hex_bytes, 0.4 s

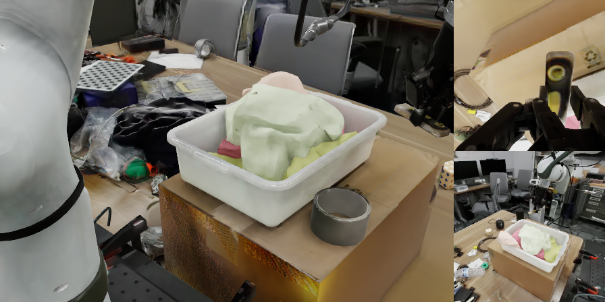R 328 316 674, -10 97 23, -93 -1 -36, 26. Camera 727, 0 49 87, 100 0 0

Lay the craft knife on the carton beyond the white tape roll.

80980580A7FB7FE7F5FEF
